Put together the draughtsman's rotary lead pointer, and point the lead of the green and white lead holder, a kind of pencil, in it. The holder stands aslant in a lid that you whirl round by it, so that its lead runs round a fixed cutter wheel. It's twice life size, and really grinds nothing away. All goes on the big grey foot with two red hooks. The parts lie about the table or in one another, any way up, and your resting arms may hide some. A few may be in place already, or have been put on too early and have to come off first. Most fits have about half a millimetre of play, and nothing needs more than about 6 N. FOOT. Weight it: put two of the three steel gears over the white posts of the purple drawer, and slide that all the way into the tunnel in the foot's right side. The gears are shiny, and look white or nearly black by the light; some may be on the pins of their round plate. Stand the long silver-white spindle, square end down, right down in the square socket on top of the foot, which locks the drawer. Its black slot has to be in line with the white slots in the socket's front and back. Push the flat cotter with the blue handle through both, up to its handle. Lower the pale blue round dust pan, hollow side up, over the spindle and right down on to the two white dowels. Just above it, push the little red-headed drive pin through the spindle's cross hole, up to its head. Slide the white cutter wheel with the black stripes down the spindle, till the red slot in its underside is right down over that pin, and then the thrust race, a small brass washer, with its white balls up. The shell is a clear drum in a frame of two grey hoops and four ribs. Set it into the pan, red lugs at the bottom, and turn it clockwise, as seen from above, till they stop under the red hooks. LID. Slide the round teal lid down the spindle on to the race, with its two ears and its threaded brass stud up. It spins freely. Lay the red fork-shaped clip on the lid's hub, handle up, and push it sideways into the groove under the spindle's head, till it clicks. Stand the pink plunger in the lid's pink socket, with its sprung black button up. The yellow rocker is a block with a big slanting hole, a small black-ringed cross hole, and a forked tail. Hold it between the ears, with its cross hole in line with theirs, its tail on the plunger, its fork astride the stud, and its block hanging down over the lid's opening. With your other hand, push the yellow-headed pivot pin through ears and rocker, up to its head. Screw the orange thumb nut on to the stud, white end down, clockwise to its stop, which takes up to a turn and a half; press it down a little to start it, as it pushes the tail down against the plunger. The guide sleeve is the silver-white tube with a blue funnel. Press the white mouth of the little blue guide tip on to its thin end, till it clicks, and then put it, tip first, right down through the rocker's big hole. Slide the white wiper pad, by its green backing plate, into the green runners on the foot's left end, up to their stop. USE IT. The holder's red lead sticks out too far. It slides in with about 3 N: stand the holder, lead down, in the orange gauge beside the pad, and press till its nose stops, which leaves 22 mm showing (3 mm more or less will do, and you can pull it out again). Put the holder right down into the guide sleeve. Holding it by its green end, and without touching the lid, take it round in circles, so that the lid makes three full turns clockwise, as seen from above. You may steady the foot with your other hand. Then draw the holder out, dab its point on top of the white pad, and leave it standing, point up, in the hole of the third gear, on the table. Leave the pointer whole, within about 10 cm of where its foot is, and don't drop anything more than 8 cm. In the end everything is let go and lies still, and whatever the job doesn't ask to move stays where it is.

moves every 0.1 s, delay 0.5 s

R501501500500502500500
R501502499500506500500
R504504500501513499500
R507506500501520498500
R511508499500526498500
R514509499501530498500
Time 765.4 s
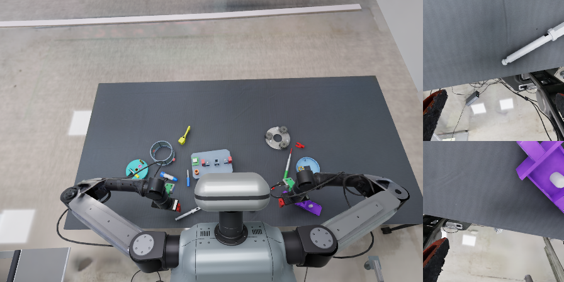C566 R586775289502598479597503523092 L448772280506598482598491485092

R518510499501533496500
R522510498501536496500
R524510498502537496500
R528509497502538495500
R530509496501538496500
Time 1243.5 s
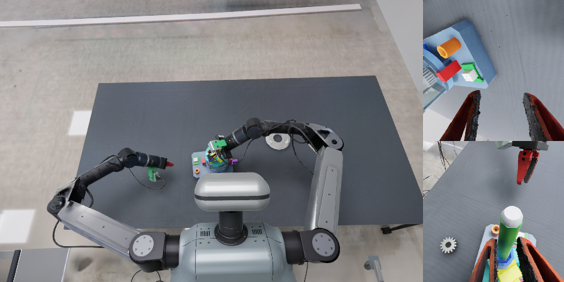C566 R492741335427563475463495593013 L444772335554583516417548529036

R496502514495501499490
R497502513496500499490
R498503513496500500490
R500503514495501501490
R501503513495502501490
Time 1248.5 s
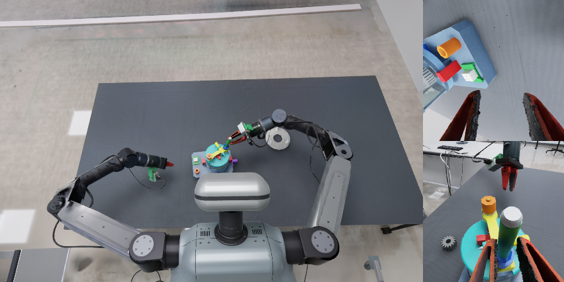C566 R514741351411532466464500593013 L444772335554583516417548529036

R498504494
R498504495
R498504495
R498504495
R499504496
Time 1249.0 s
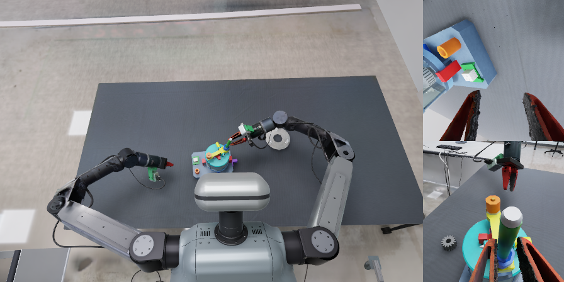C566 R515741350411532467465499594013 L444772335554583516417548529036

R499503496
R499503496
R498495501498499498490
R497487505497499497490
R502472506498499500490
R506457511500501503490
R510447513500502504490
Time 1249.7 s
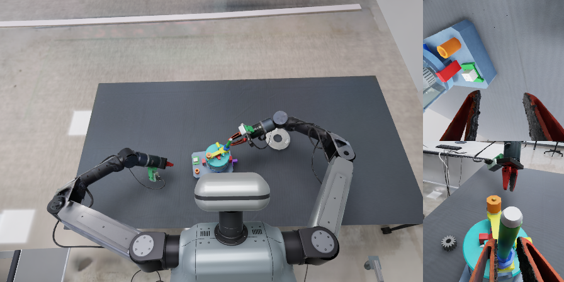C566 R515741350411532467465499594013 L444772335554583516417548529036

R511444513501502503490
R511443513502502502490
R511443513502502502490
R511443512502502502490
R510444512502502501490
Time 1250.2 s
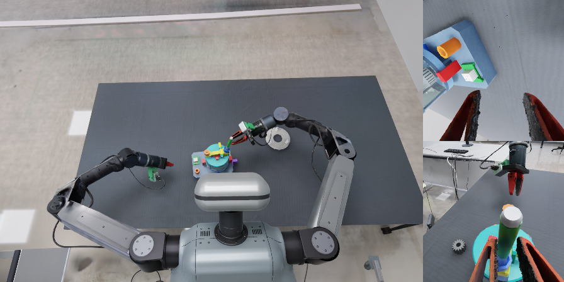C566 R515736349413532463462504592013 L444772335554583516417548529036

R500459511503502500490
R490475510504501500490
R485484507503500499490
R482487506503500499490
R482486505503500499490
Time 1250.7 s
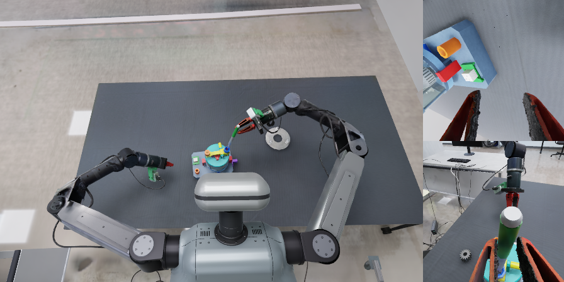C566 R521712352412529462462506592013 L444772335554583516417548529036

R484487506
R484487506503500499490
R483488506503500499490
R481487506503500499490
R481488505502500499490
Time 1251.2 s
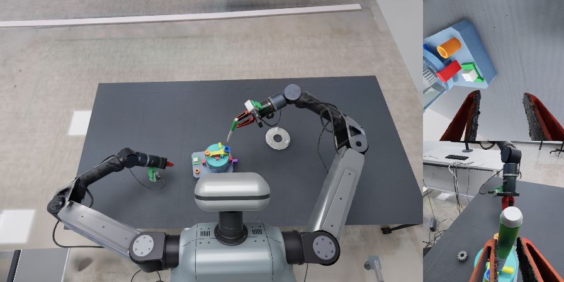C566 R518705354413533463462504592013 L444772335554583516417548529036

R481488505503500499490
R481488506503500499490
R487488504
R487488504502500499490
R485488505
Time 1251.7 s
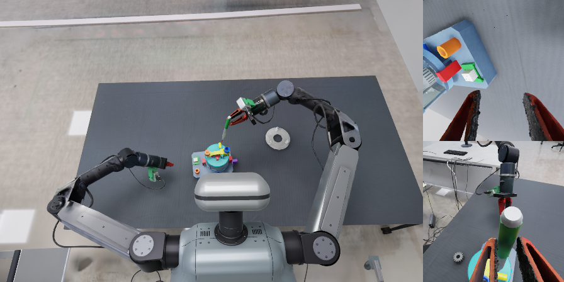C566 R512704356415536463462504592013 L444772335554583516417548529036

R482487505503500499490
R481488504503499499490
R482488505503499499490
R484488504
R485488503502500499490
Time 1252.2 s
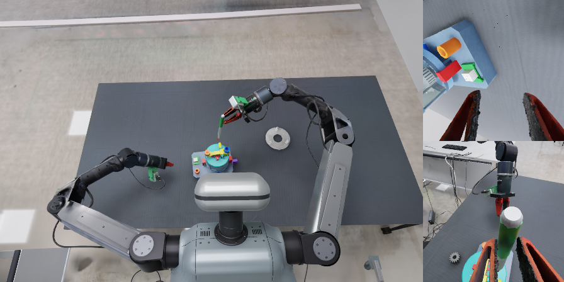C566 R505703358417541463461503592013 L444772335554583516417548529036

R487488504
R488488504
R488489503502500500490
R489490503
R490489503
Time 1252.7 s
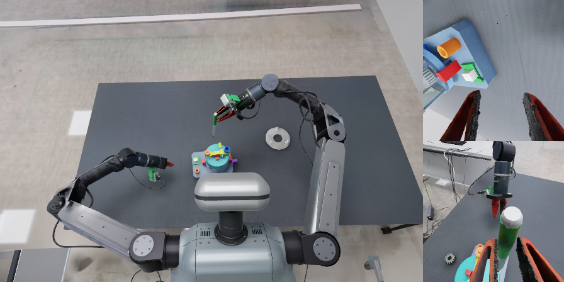C566 R499702359419544463460503591013 L444772335554583516417548529036

R491489503502501500490
R492489503
R492488502
R493489503502500501490
R494490503
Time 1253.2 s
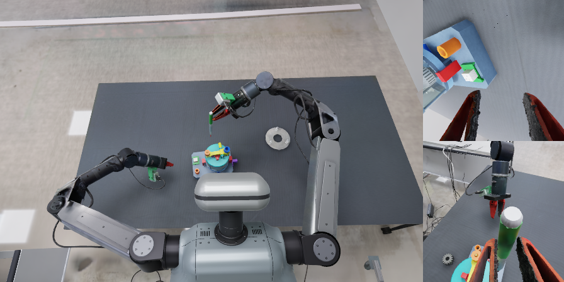C566 R495701360420546462459503591013 L444772335554583516417548529036

R493489503
R494489502501501500490
R494489502
R494489503
R494490503
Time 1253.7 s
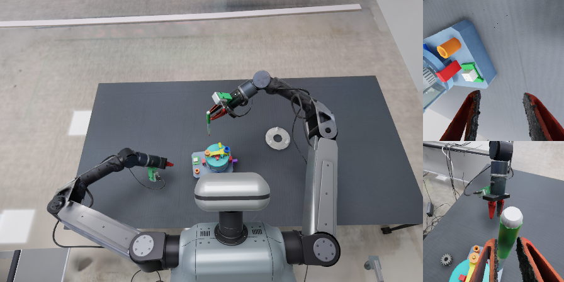C566 R492701360421548463459503591013 L444772335554583516417548529036

R495490503502500501490
R495490502
R494490503
R494490503
R494489503
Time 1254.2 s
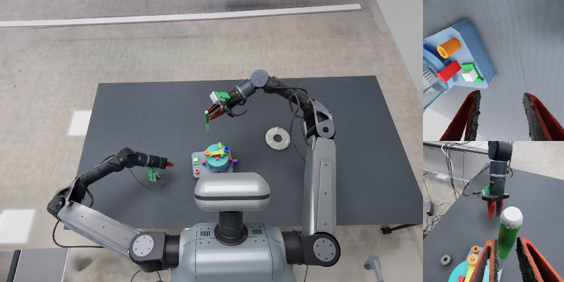C566 R491701360421549463459503591013 L444772335554583516417548529036

R494489502502501500490
R495490502
R496489501
R497490502
R498490502
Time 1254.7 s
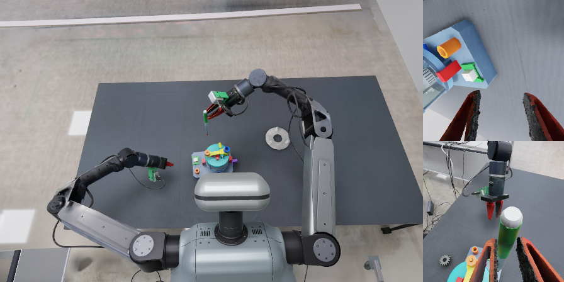C566 R490701361421549462459503591013 L444772335554583516417548529036

R498490502
R498492502
R499496502
R499498501
hold
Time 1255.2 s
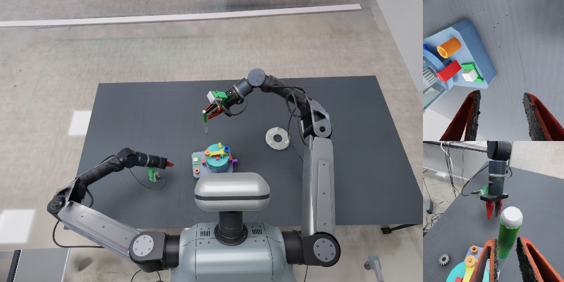C566 R489700361422550463459503591013 L444772335554583516417548529036

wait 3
R495515498
R484552492500500498490
R471593478499500497490
R463614460497498499490
R465602449496496502490
R476569457496497502490
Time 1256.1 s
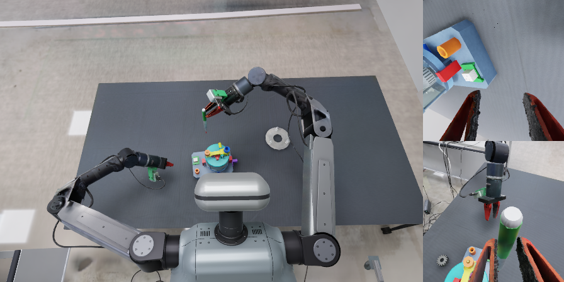C566 R488698362421550465460501592013 L444772335554583516417548529036

R490532476497498501490
R498509493
hold
hold
hold
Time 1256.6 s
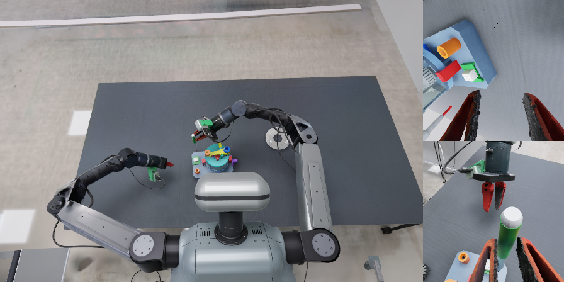C566 R475737350421551466460500592013 L444772335554583516417548529036

hold
R501501501
R502501502
R502502501
R501504501
R502504502
R502504501
R501504500
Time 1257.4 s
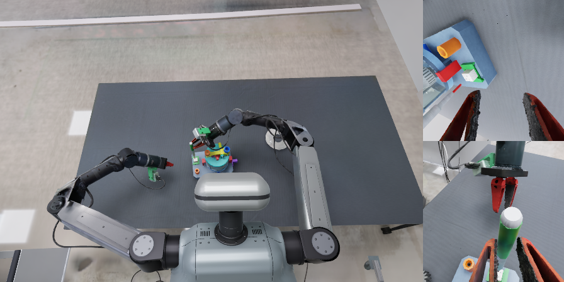C566 R473742346421550464458501591013 L444772335554583516417548529036

R501504500
R501504501
R501504501
R501504500
R501504500
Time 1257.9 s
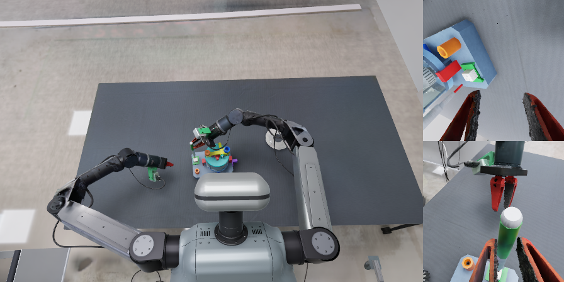C566 R473742346421550464458500591013 L444772335554583516417548529036

R500504500
R500504500
R500504499
R500504499
R500504499
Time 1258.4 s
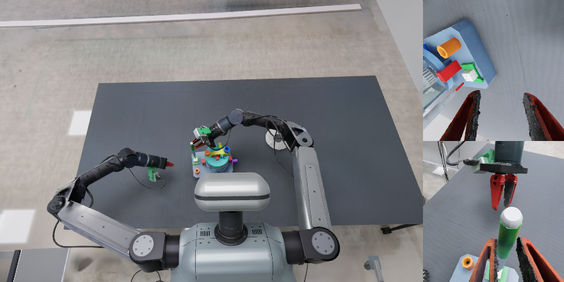C566 R473744346421550464459501591013 L444772335554583516417548529036

R501503500
hold
hold
hold
R500502500
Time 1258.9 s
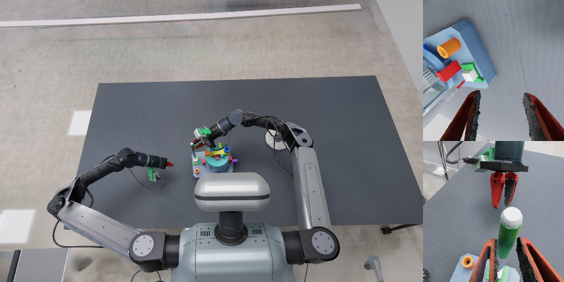C566 R473745346421550464459501591013 L444772335554583516417548529036

R500503500
R500503500
R500503500
R500503500
R500503500
R499503500
R500503500
R500503500
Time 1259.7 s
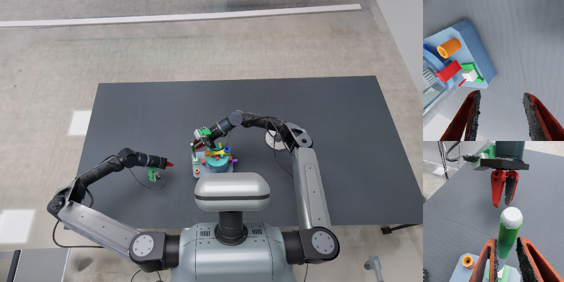C566 R474746346421550464459501591013 L444772335554583516417548529036

R500503500
R499503500
R500503500
R500500500
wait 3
R500490500
R500480500
R500468501
R500459501
R501470502
R502485502
R502495501
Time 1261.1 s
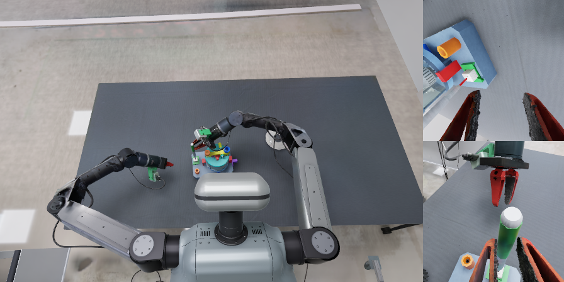C566 R473746346421550464459501591013 L444772335554583516417548529036

R501497500
R501497500
R501497500
hold
hold
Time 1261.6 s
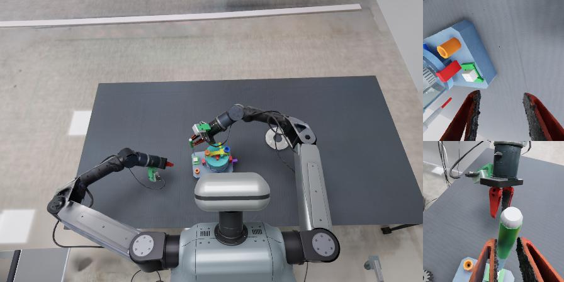C566 R473735347421550464458500591013 L444772335554583516417548529036

R501501496502498500490
R503505486509491500490
R507510473519482499490
R511514463527473499490
R516516457534466499490
R521518458539461500490
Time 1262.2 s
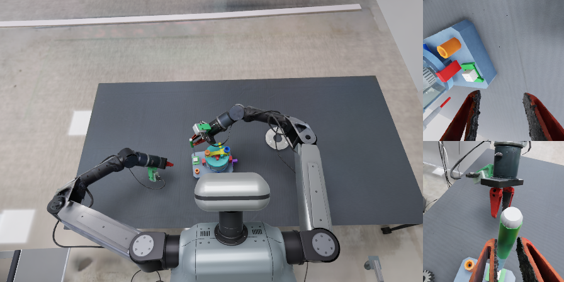C566 R473735347421550464459500591013 L444772335554583516417548529036

R526518461541457501490
R528516467542455502490
R527513474542454502490
R524508482541456502490
R520504487537459503490
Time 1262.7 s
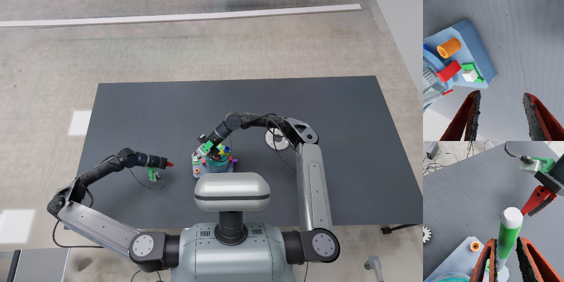C566 R479742330439568459424467556013 L444772335554583516417548529036

R516500491533463503490
R512497495528470502490
R508495497521478502490
R504496499513488501490
R502498501505496501490
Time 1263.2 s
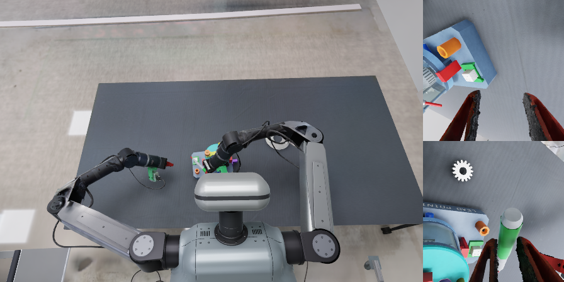C566 R493750316462590479422457454013 L444772335554583516417548529036

hold
R499499502
R499499501
hold
hold
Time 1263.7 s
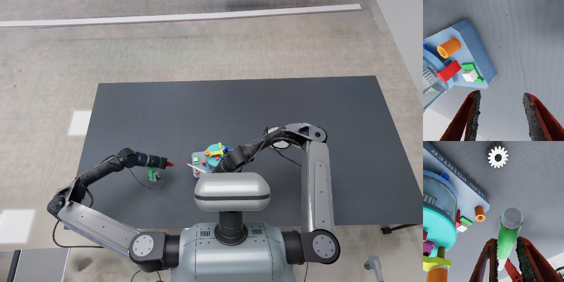C566 R498749314464593499450479416013 L444772335554583516417548529036

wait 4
L500489500500500500494
L500478500500500500494
L501465500
L499459499
L498457499
L499459499
L499477498
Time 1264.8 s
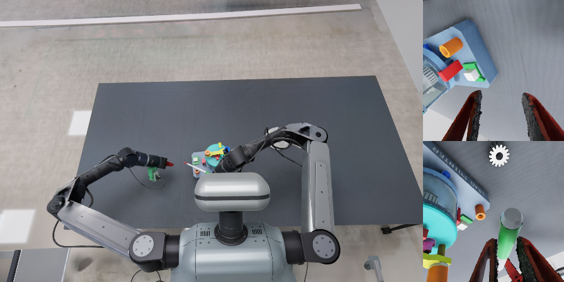C566 R498749314463593499451480415013 L445770335554583516418548530033

L499493499
L499501497
L499501497
L499501498
L500501498
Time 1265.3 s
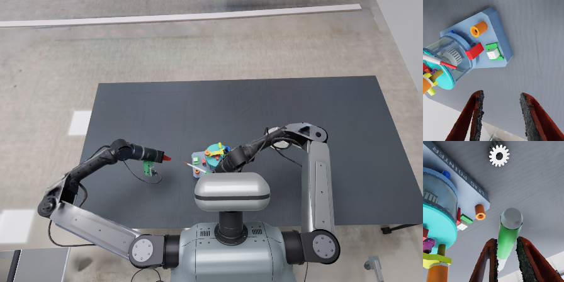C566 R498749314463593499451480415013 L445750336554582517418548531031

hold
L502501498498499499500
L509501496495496496500
L518502492491492492500
L528502489486490489500
L534501486482488486500
L540500485479486485500
L541499482475485485500
L541498481473484485500
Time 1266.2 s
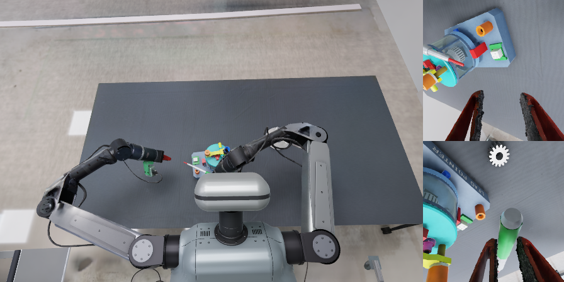C566 R498749314463593499451480415013 L447750334557581515418553523031

L540497482471484485500
L537496482471485486500
L534495484472487488500
L529495486475489490500
L524495490479491492500
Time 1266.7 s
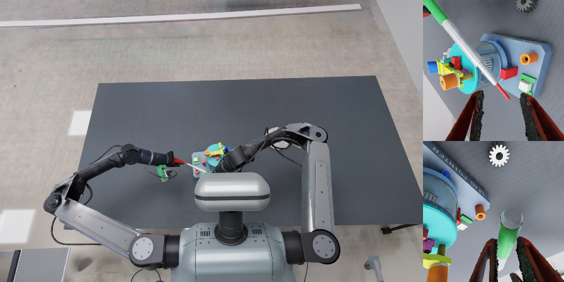C566 R498749314463593499451480415013 L462750328572569506432572483031

L518496492484494494500
L512497495490496496500
L506498498496498498500
L503499500
L502499501
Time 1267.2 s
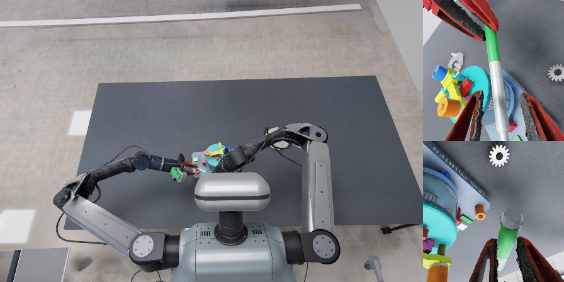C566 R498749314463593499451480415013 L479749320586550498462562431031

L502499501
L502499501
L502499501
hold
hold
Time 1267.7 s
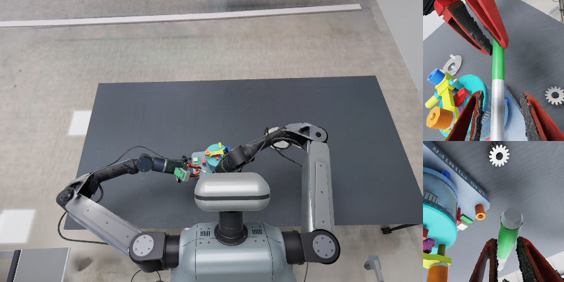C566 R498749314463593499451480415013 L483748318589545496470552420031

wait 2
L503502501
L505503501
L506504501
L505504502
L504504502
L503504503
L503504503501500500500
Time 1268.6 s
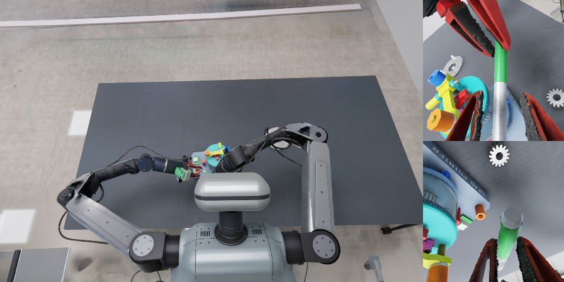C566 R498749314463593499451480415013 L484748318590544496471552419031

L502504503
L502503502
L502503502
L502503502
L502503501
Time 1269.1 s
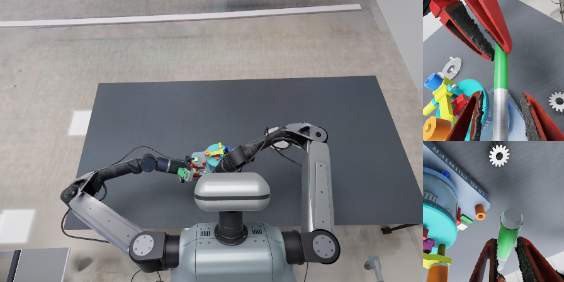C566 R498749314463593499451480415013 L487749318590544495471552420031

L501502502
L501502502
L502502502
L502503502
L502503501
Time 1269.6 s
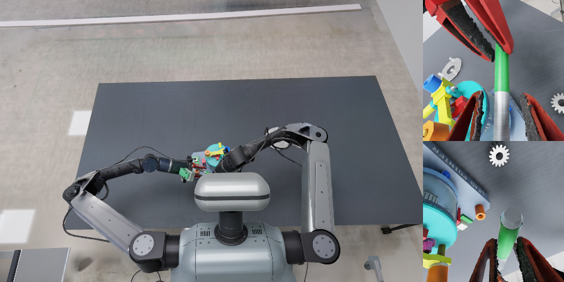C566 R498749314463593499451480415013 L488750319590543495471552420031

L501503501
L502502501
L502502501
L501502501
hold
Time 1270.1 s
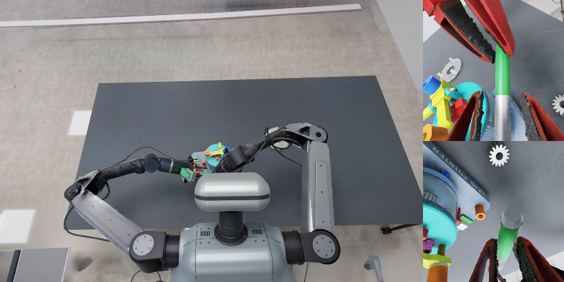C566 R498749314463593499451480415013 L490750319590543495471552420031

hold
L500501502501500500469
L500501501501500500469
L499501501500500500484
L499501501500500500488
